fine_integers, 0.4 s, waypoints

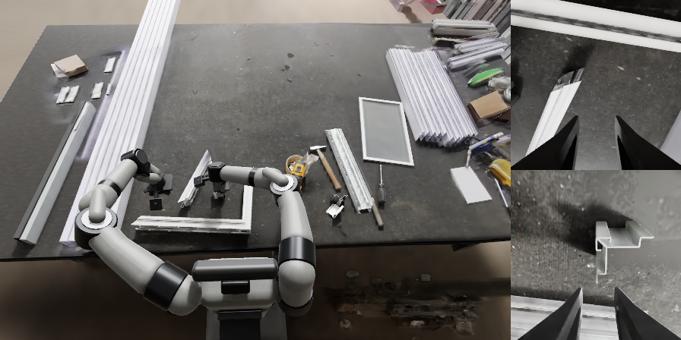R 446 79 88, 1 -1 -100, 100 10 1, 27. L 381 299 188, 0 1 -100, -8 100 1, 31. Camera -131 -32 1194, 52 -3 -85, -4 -100 1
44640,7865,8810,21029,23196,-39,2716,38150,29906,18829,-1294,31367,142,3062

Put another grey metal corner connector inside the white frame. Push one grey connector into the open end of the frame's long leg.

45189,1695,14765,20481,23536,83,2764,38256,29648,18793,-1231,31349,136,3082
